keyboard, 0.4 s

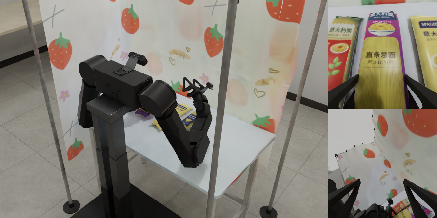R 140 925 1629, -39 -56 74, 56 49 66, 99. L -75 1202 1765, 41 75 51, 76 2 -65, 77. Camera 1225, 0 56 83, 100 0 0

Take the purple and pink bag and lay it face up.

L> a2 f2 s2 z23
